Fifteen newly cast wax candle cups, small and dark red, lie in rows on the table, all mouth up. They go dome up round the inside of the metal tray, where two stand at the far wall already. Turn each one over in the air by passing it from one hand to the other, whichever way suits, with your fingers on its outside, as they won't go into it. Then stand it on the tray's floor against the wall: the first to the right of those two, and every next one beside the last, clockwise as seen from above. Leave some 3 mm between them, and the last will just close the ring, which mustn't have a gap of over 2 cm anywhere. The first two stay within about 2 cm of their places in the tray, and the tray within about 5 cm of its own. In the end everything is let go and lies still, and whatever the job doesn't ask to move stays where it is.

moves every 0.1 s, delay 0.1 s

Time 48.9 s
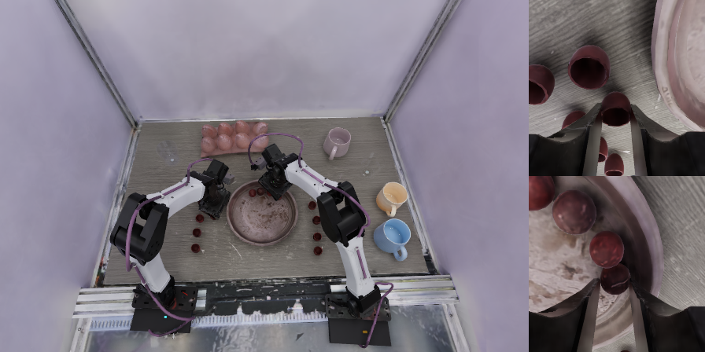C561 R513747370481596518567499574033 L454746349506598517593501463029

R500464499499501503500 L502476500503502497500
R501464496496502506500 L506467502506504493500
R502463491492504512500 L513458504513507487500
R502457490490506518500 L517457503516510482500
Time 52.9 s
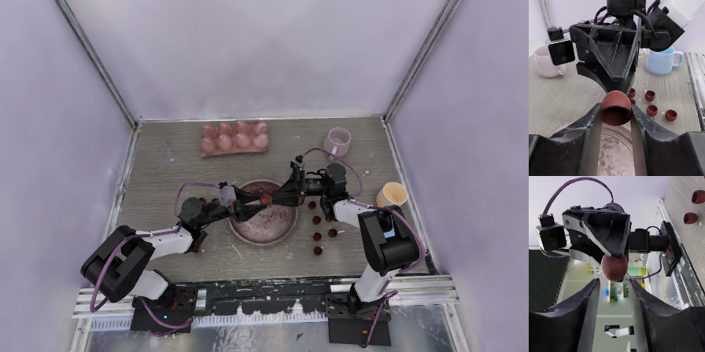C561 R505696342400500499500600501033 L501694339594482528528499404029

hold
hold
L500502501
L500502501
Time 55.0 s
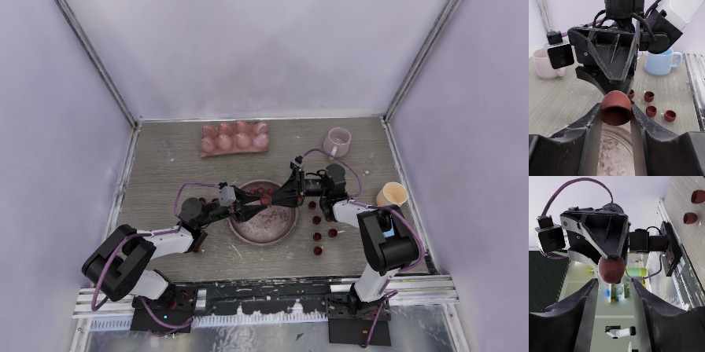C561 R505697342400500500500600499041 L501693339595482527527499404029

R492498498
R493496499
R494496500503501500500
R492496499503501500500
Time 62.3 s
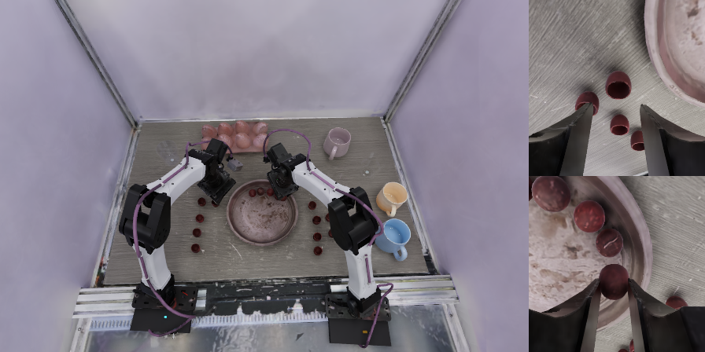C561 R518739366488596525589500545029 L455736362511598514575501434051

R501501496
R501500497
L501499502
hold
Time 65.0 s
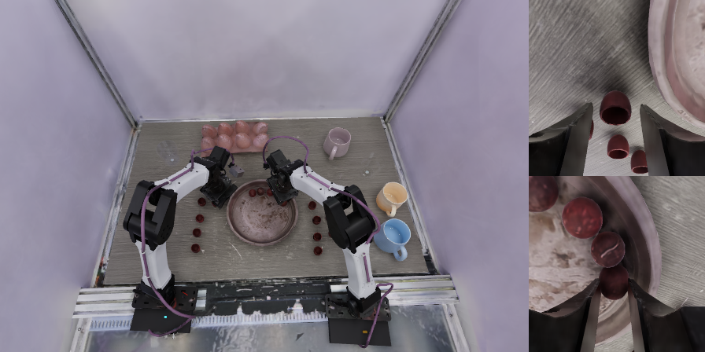C561 R518747364489597523589499546029 L455746362511598514575501434051

hold
hold
hold
hold
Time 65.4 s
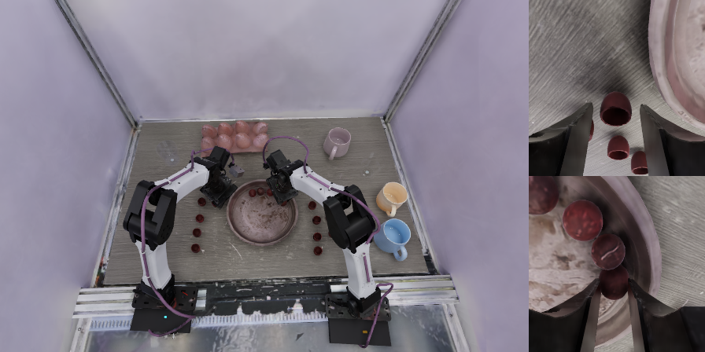C561 R518747365489596524589499546029 L455746362511598515575502434051

R500500499499501500514 L500500500499500500473
R500500499499501500505 L500500500499500500473
R500500500 L500500500499500500481
R501500499499501500494 L500499500500500500495
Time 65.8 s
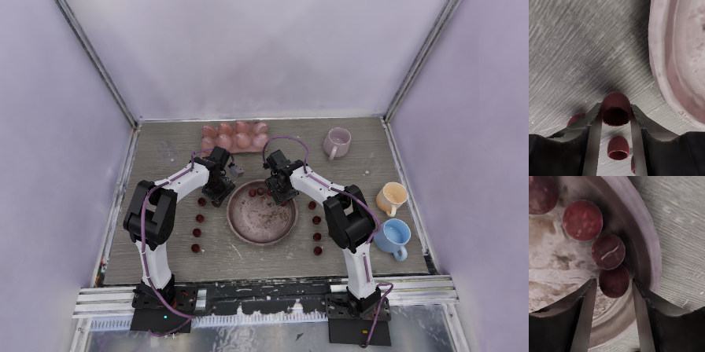C561 R518747365489596524589499546037 L455746362511598514575502434030

R500500499 L500499500500500500495
L500499500500500500495
R500500500 L500499500500500500505
R500496501
R499491502
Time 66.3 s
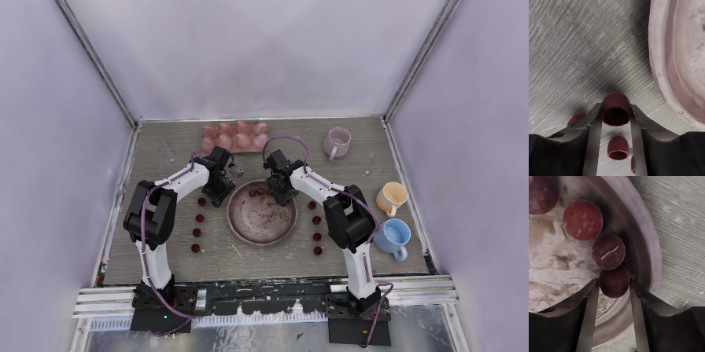C561 R518747364489597524589499546034 L455746362511598514575502434030

R499480502 L500492500
R499469503 L500485500
R499466500500500504500 L502476498501501497500
R500465498498501508500 L505466499504502493500
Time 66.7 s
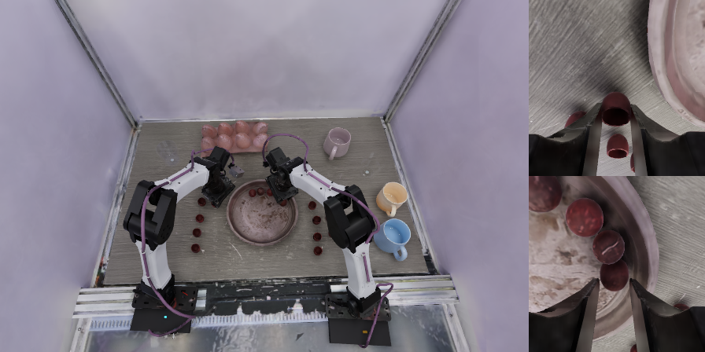C561 R518744365490597522589499546034 L455746361510599513575501434030

R499463495496501515500 L512458498509504486500
R498456495496502521500 L518450496514506479500
R497450497496503526500 L522450492516508475500
R496447496496503528500 L525456490516510474500
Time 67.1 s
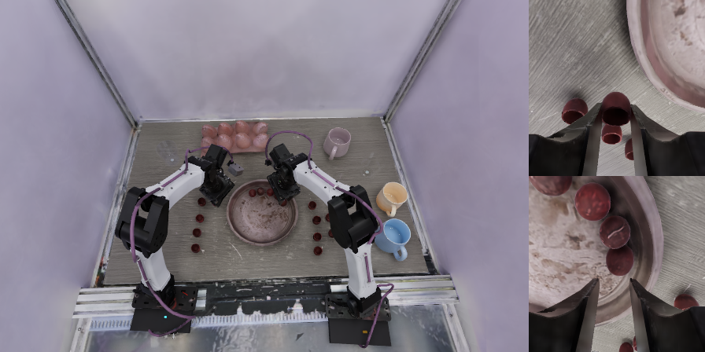C561 R518740362482597516589510544034 L457737359519597517573498432030

R493451491495502529500 L527461492516510473500
R491454487494501530500 L528464493517510473500
R490457484493501530500 L530462493517510472500
R491459481492501530500 L531459494519510472500
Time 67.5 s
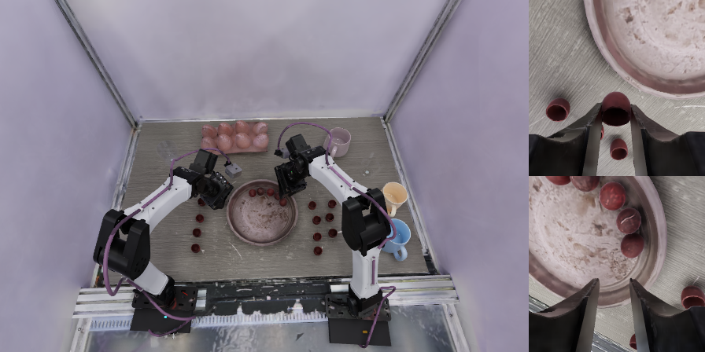C561 R518730362460591512586533539034 L463729353540588526567491427030

R491460480492501530500 L533457495519510471500
R491459479492500530500 L534458493519510471500
R490458480493500531500 L535458492519510471500
R490456481494500532500 L536457491518509470500
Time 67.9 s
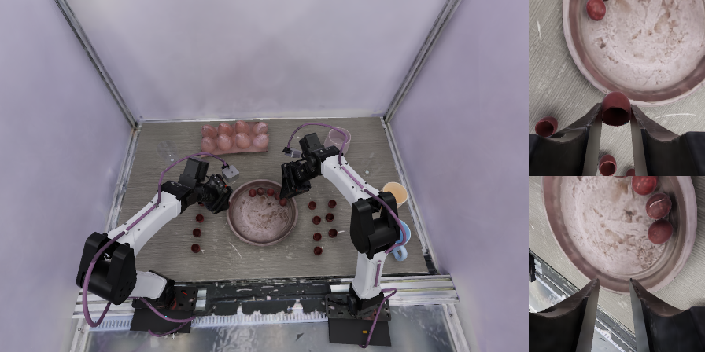C561 R517723358441580505577555531034 L469721350559573534560489421030

R489455481494501532500 L537456490518509470500
R489454483495501532500 L538454489519510470500
R488454484496501533500 L538453489519511470500
R488454484496501533500 L537452489520510469500
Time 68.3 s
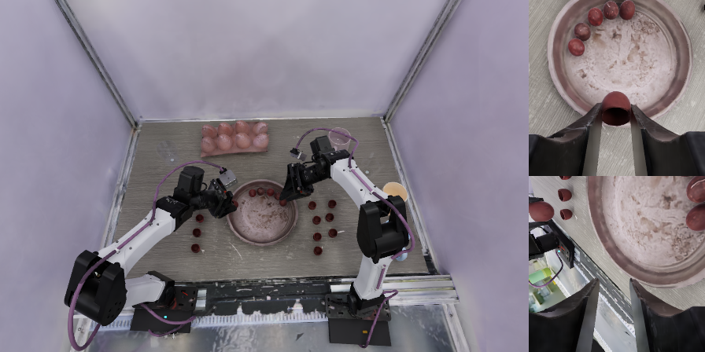C561 R516716352424565499563575521034 L477715346575554538552487416030

R488454484497501533500 L537450488520510469500
R487453485497501533500 L536450487520510469500
R486453485498501533500 L536447488521510469500
R487455487499500531500 L532448489520509471500
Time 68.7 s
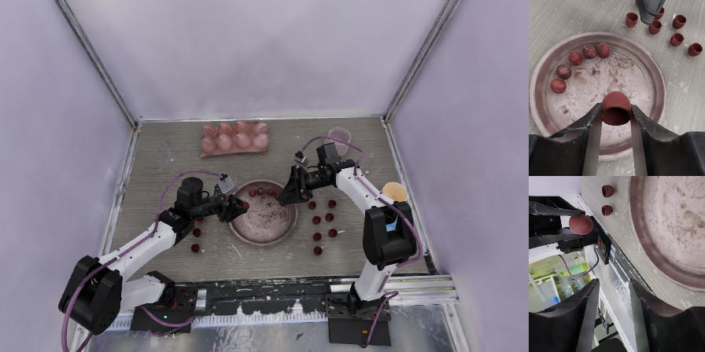C561 R513710347411545498544589510034 L486710342587531538543487411030

R490459491501500526500 L526453491518508475500
R491462494502499524500 L522459493516507478500
R491465494503498522500 L518465493515506480500
R492468492504498520500 L516469493513506481500
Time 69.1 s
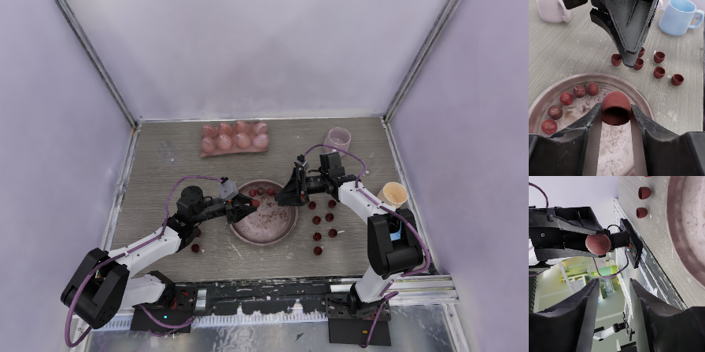C561 R509705345403526501526597500034 L494702341593510535536491407030

R493469493505497518500 L513471492512505483500
R494469493507497514500 L509472493511504486500
R494471492508496513500 L507473493511504486500
R494476490507496512500 L507476494510503487500
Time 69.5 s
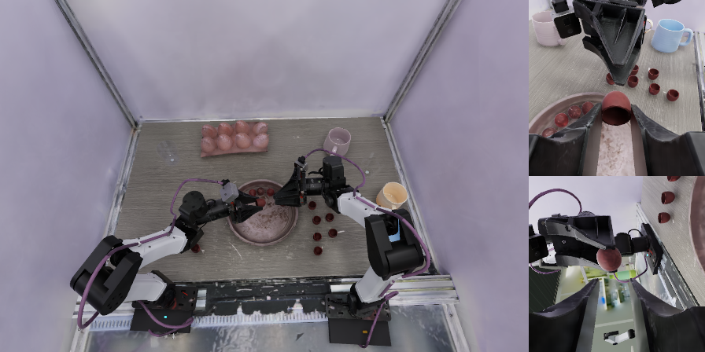C561 R507702345401514504513599496034 L497699340595498532532493405030

R494482488505496512500 L508480494509504487500
R493486489504496511500 L508481493509504488500
R495489491504496508500 L505480494508503490500
R497491492505496505500 L502480493507502492500
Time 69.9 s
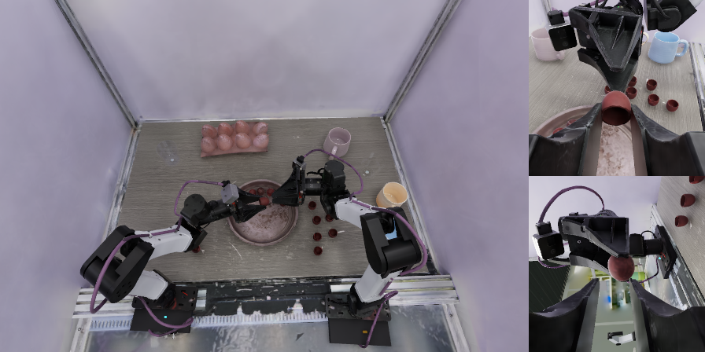C561 R505699345400504503504600496034 L500698341595490530529495405030

R500491492506497503500 L500481493506501493500
R500493492506497502500 L499484494506501494500
R500495492505497502500 L499486495505501495500
R500496492505497501500 L499487495504501495500
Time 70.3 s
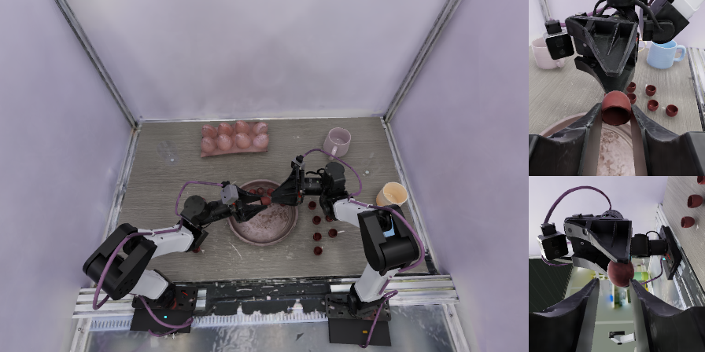C561 R505697345400502503501600497034 L501696340595486529529497404030

R500497493504497501500 L499490496503501496500
R500499494503498501500 L499492496502501497500
R500499496 L499495498
R500499498 L500497498
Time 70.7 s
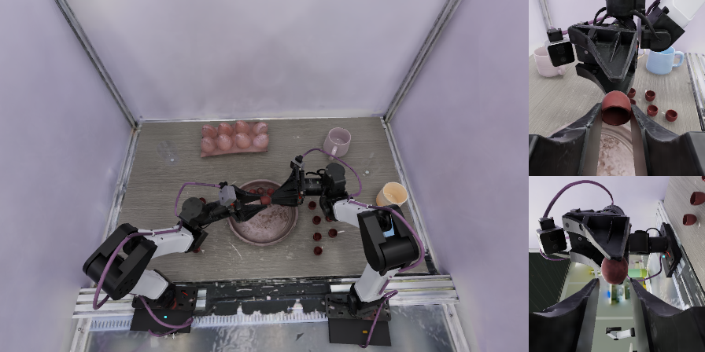C561 R505697343400500501500600500034 L501694340594482528528499404030

hold
hold
hold
hold
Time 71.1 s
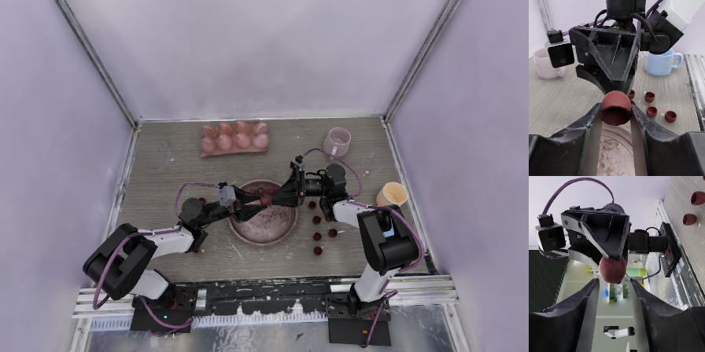C561 R505697342400500500500600501034 L501694339594482527528499404030

R496500500499500499514
R492500499500500498514
R489500499499500498511
R492499501
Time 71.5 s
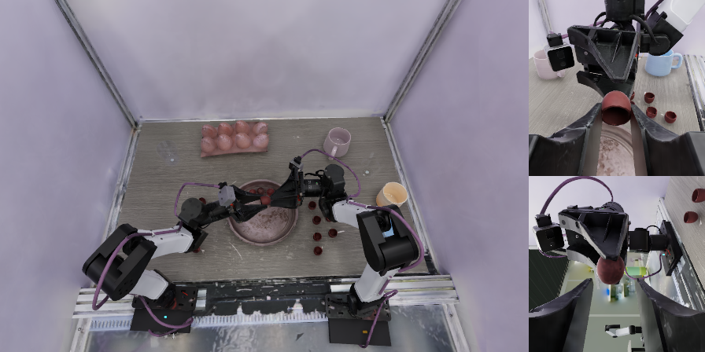C561 R504697341400500498500600499047 L501693339594481527527499404030

R493497503 L500502501
R493495505503503499500 L500502501
R491494505504503499500 L500502501
R490494504504502499500 L500502501
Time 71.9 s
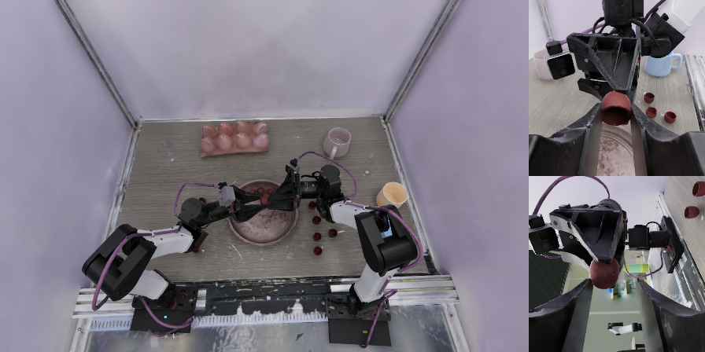C561 R502698340400502497502600497047 L501693339594481527527499404030

R493493505504503500500
R496493507504503500500
R498493508504503500500
R498493508504503500500
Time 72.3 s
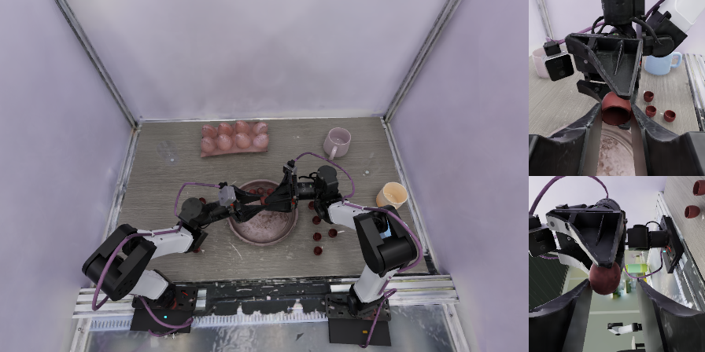C561 R500699339400502497502600497047 L501694339595482527527499404030

R498493508504503500500
R498493508504503500500
R498493507504503500500
R499494505503502500500
R500496502
hold
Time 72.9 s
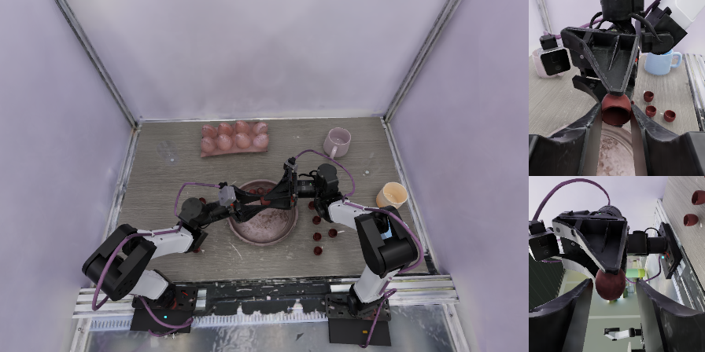C561 R500697341400502500502600500047 L501694339595482527527499404030

hold
hold
hold
R500500499500499500475
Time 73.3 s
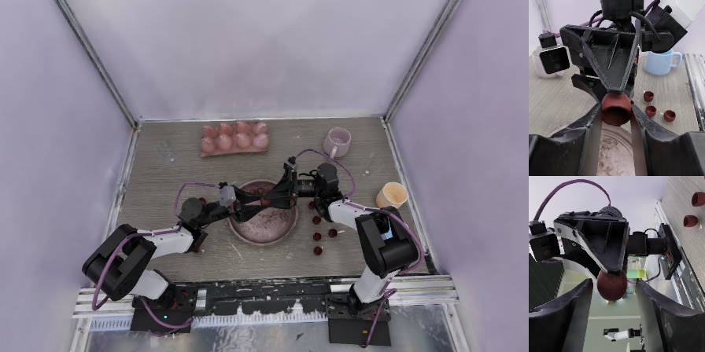C561 R500697341400502500502600501047 L501694339595482527527499404030

R500500499500499500475
R500500499500499500482
R500501499499500500493
R500501500500500500493
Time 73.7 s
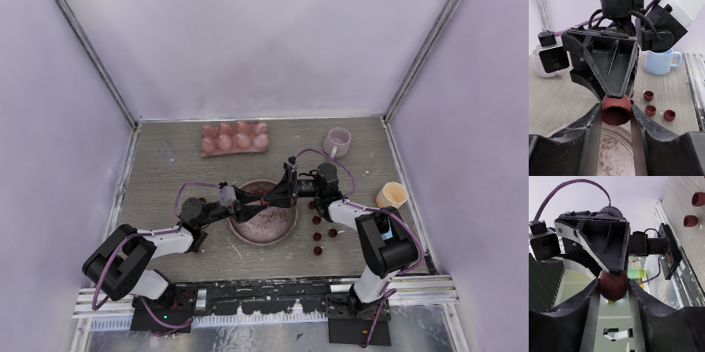C561 R500697341400502500502600501030 L501694339595482527527498404030

R500500500500500500493
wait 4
R501500500 L499499500501500500525
R502500500 L498499500501499500525
R507501502500500497490 L491500498499499503519
R511502503501500495490 L485504495496498506500
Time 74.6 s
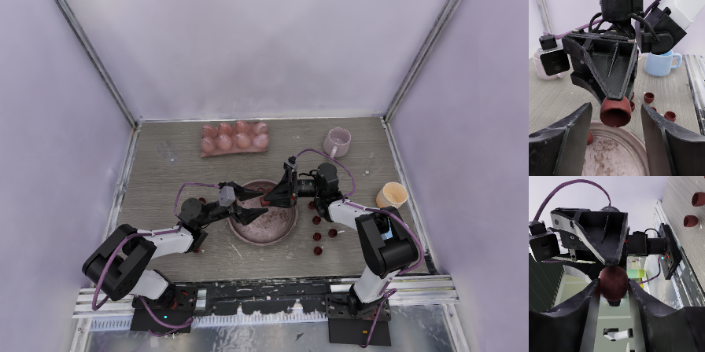C561 R500697341400503500503600501030 L501693339594481527527499404053

R518505506502501488490 L474510492492496513500
R523508507503502482490 L467519491488494519500
R526516508503502477490 L464532490484493525500
R526526506501502474490 L464545489479493528500
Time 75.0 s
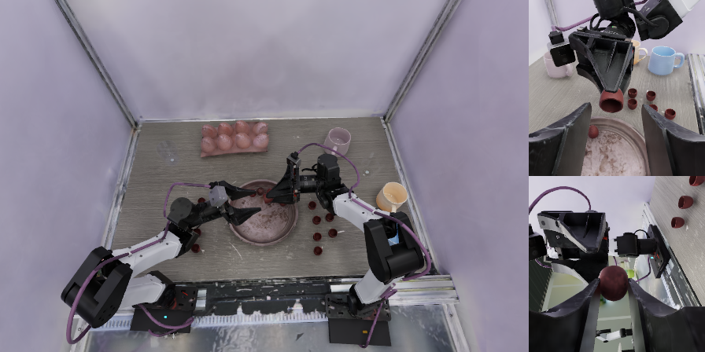C561 R502695344401512502512599507030 L494687337594485531532502405054

R525538503498503472490 L464556489476493531500
R525544502496503471490 L464556489475493532500
R523548502495503471490 L463549487477494531500
R522548505496503471490 L462545485478493530500
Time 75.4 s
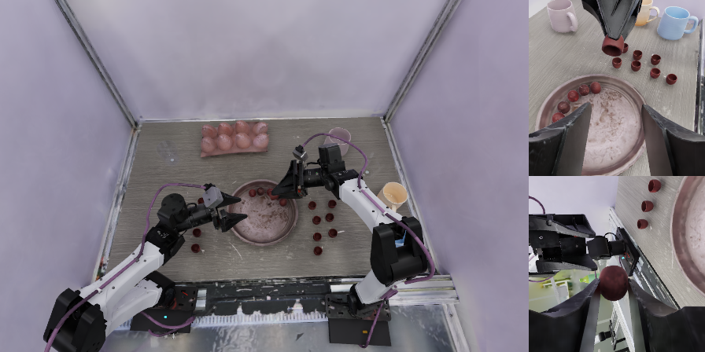C561 R507699347406534506535593513030 L484695334592511539539495408054

R521547506497504471490 L460544484479493529500
R519545507498504471490 L459544482479492529500
R517543507499504472490 L458542481480492529500
R515542508499503472490 L458539480481493528500
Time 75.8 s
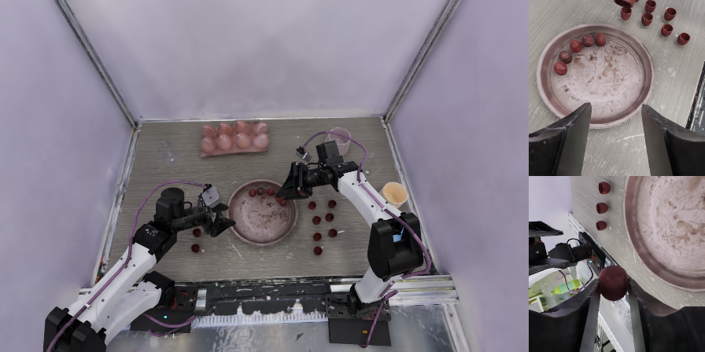C561 R513708350419557511558580513030 L474704332583538541548490413054

R513542507499503472490 L458537480482493528500
R512541508499503472490 L457535480482493527500
R513541508500504472490 L458536480482493527500
R513540509500504472504 L458536480482493527500
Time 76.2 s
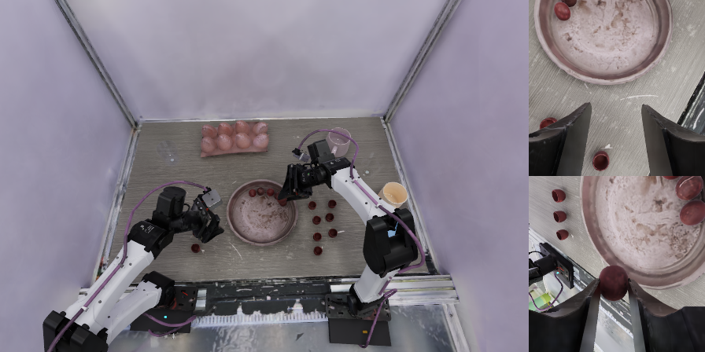C561 R515716353435575515576563514030 L464713328568561540557490418054

R513540509501504472500 L459535480482493527500
R513540509501505472490 L459533480482493527500
R513539508501505472490 L461531481483493526500
R513537507501505474490 L464528482485493524500
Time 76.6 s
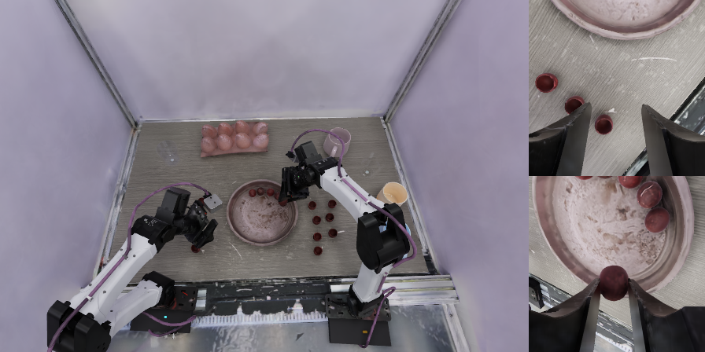C561 R517725355456588520590542515030 L454723324550580533565491424054

R512530506500505478490 L470521484488495520500
R512527504500505480504 L475518485489495518500
R511523504500505482490 L479516486489495517500
R509522503500506484493 L482516485488496516500
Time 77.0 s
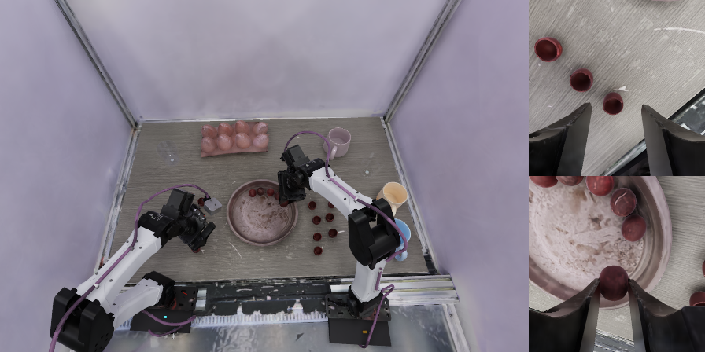C561 R518731357474594524596523516030 L447729323533590528570496429054

R508521501499506485493 L484514485489496514500
R508518500498506489493 L487508487491496510500
R508516500498506490490 L489505488492496509500
R507516500498505491490 L490506488492497509500
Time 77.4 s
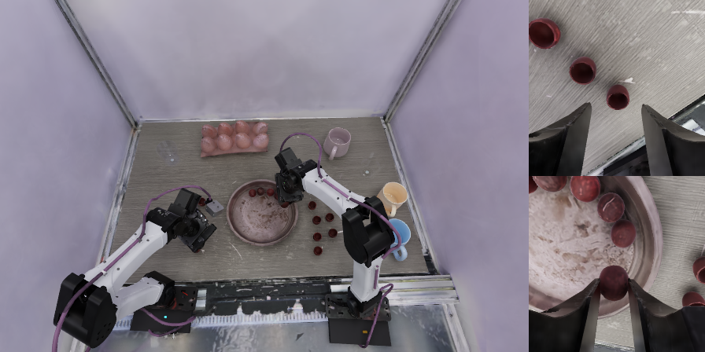C561 R519734357484595526598512516030 L444733322523594523572500431054

R506516500498505490490 L491508487491497510500
R505518499498505489490 L491508488491497510500
R506517498498505490490 L491506489492496509500
R506515497498505492504 L492502490493497507500
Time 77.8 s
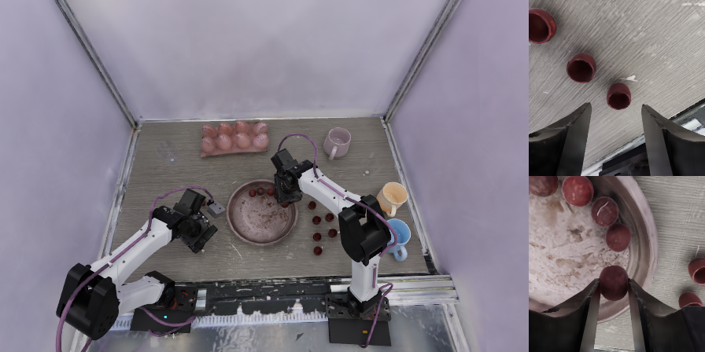C561 R519735358490596528599505516030 L443737321516597519573501432054

R507513498497505494490 L494499491495498505500
R507511498497505496493 L495497491495499504500
R506511498497505496493 L495497491495499503500
R505512498497505496493 L495497491495499503500
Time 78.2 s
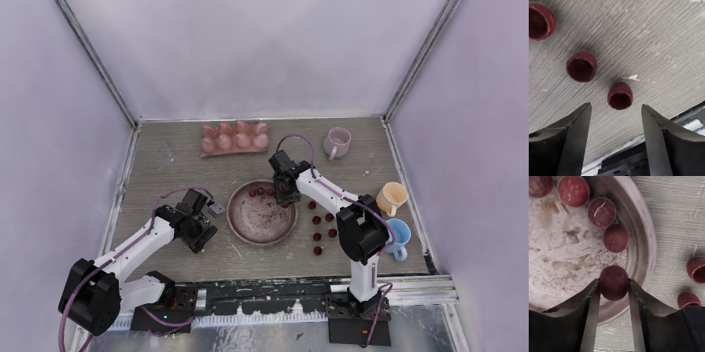C561 R520736358494596528599502515030 L442737321514597518574502433054

R505511498497504497490 L495498490496499503500
R503507498498503498490 L495499491496499503500
R502502499 L496500492497500502500
L498500496
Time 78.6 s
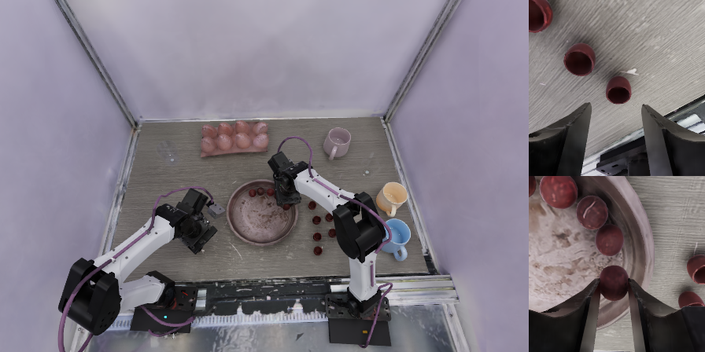C561 R521739357498597526599499511030 L442737319512598516575502434054

hold
R500499500500499500504
R500499500500499500490
R500499500500499500493
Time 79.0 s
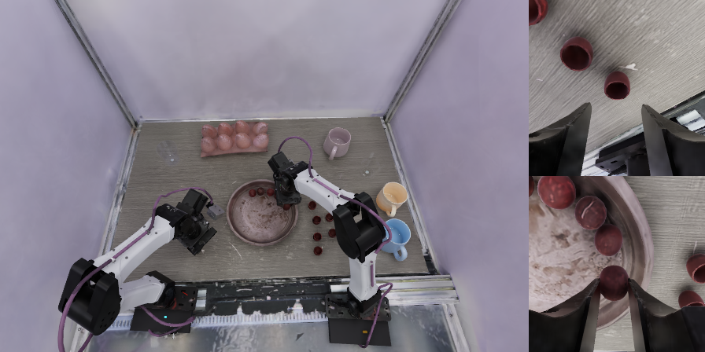C561 R521739357498597526599499511030 L441737318511598514575501434054

R500504501500500500493 L501506501
R501508501500500500493 L502511501
R500512501 L502516501
R500516501 L501520500
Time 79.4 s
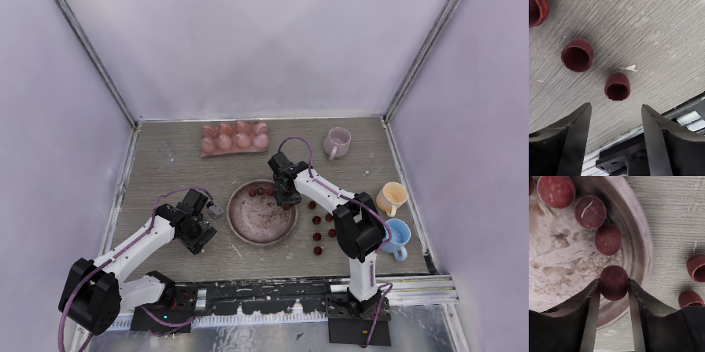C561 R521739357498597526599499511030 L442737319511598515575502433054

R500517501 L499521497
R501518500 L499519497
R502519498 L499517498
R502518498 L499517498
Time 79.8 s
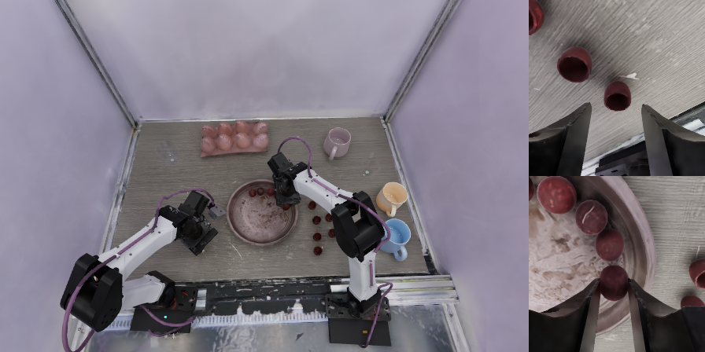C561 R521741358498596526599499511030 L442740319511598515575502433054

R502518498 L499518497
R502518499 L499518496
R502516499 L499515496
R502514498 L498511496
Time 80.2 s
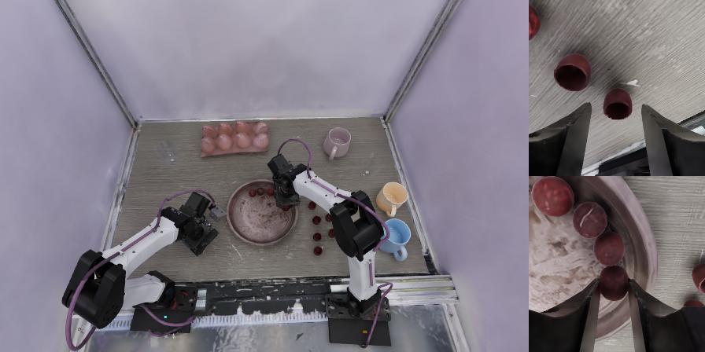C561 R521743358498596526599499511030 L442743319511598515574502433054

R502512498 L498509496
R502511498 L498509496
R502511498 L497509495
R503511497 L497509495
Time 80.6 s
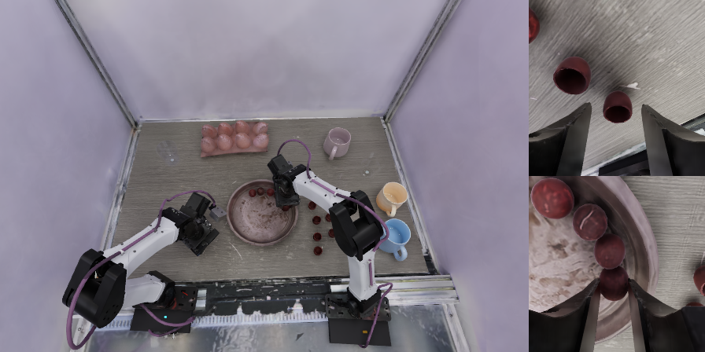C561 R521744358498596527599500511030 L442744319512598516574502433054

R503510497 L497507495
R502506499 L499504497
R500502501
R499499502
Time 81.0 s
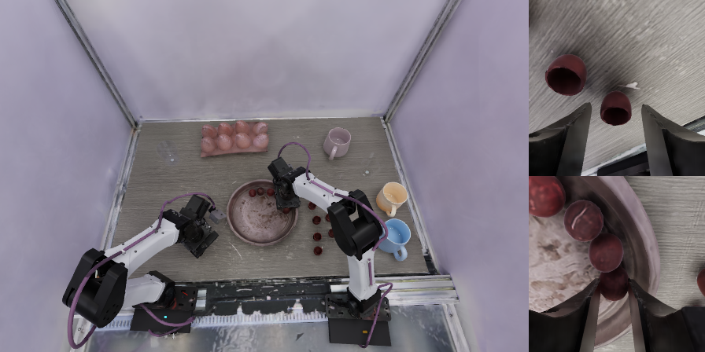C561 R521747357498597525599499511030 L442745318511598515575502433054

hold
hold
hold
R500499500500500500514 L500500499499500500470
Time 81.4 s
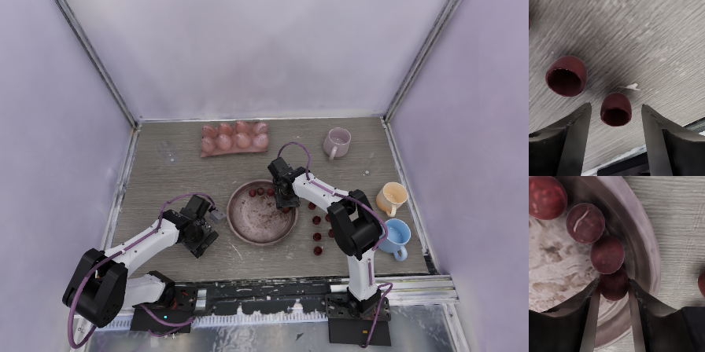C561 R521747357498597526599499511030 L442746318511598515575502433054

R500499500500500500505 L500500499499500500470
L500500499499500500479
R500499500500500500495 L500500500500500500495
L500500500500500500495
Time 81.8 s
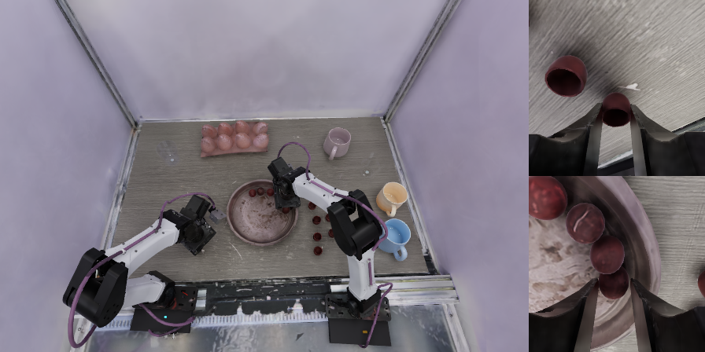C561 R521747357498597526599499511035 L442746318511598515575502434029

L500500500500500500495
L500500500500500500505
R499495501
R499491502
R499480501 L500493500
R499469501 L500486500
R499465501500499504500 L504475501501502497500
R499463499499499508500 L508465503504503493500
